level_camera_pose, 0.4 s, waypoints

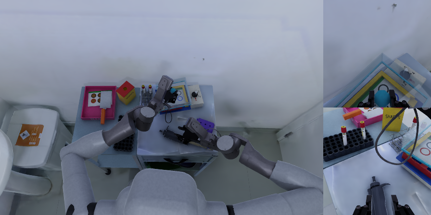R 80 1022 326, -70 57 42, 51 1 86, 31. L 55 963 511, 49 48 72, 83 -1 -56, 24. Camera 1134, 0 92 40, 100 0 0
R520756331430557542551501586031 L514741378549548572583499444024

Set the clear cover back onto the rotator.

R520756331430557542551501586032 L513744377550548572582499443000
